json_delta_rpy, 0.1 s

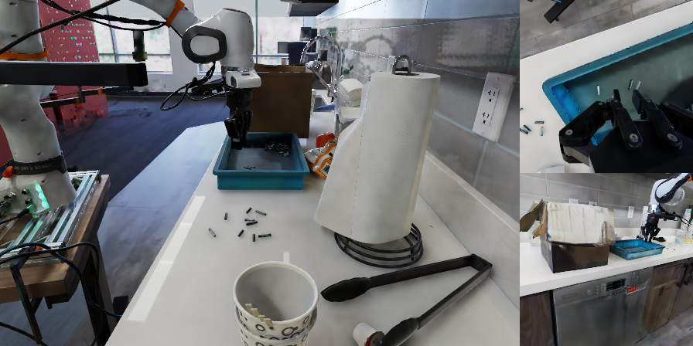R 550 -92 93, 1 2 -100, 60 80 2, 26. Camera 383 -968 380, 23 89 -39, 97 -25 0

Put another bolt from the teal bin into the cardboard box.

{"arm": {"position": {"x": -2.7, "y": -7.9, "z": -7.4}, "rotation": {"roll": -0.2, "pitch": 0.3, "yaw": 0.5}, "grip": 0.29}}
